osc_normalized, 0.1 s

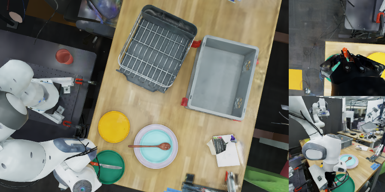R 298 -285 76, -23 -2 -97, -7 100 -1, 18. Camera 523 59 1207, -1 6 -100, 97 24 0

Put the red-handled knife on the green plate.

[0.000, -0.010, -0.031, 0.000, 0.000, 0.000, 1.00]
